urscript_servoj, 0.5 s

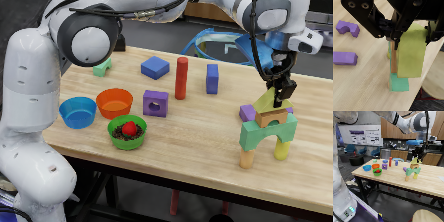R joints -16 13 -26 -94 5 107 3, 482 -406 233, -4 -3 -100, -73 -68 5, 36. Camera -498 -585 983, 69 35 -64, 45 -89 0
servoj([-0.2875, 0.2326, -0.4524, -1.6464, 0.0811, 1.8686, 0.0588])
rq_move(151)

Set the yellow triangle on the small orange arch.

servoj([-0.3096, 0.2438, -0.4437, -1.6349, 0.1323, 1.8718, 0.0108])
rq_move(254)
